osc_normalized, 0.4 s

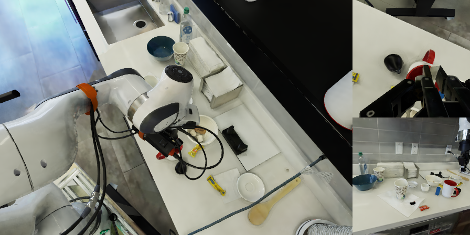R 379 -69 226, -24 0 -97, -2 100 0, 10. Camera 224 -262 927, 34 29 -89, 65 -76 0

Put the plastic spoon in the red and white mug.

[-0.026, -0.001, -0.009, 0.002, 0.009, 0.022, 1.00]
